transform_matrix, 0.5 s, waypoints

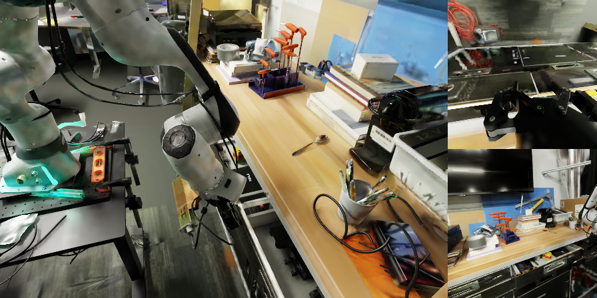R 510 -287 247, 37 14 -92, -3 99 14, 84. Camera 363 -742 859, 20 75 -63, 97 -25 0
matrix: -0.930 -0.030 0.366 0.510 0.023 0.990 0.139 -0.287 -0.367 0.137 -0.920 0.247; gripper: 0.084

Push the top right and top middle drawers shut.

matrix: -0.870 -0.099 0.484 0.597 0.001 0.979 0.202 -0.281 -0.494 0.176 -0.852 0.238
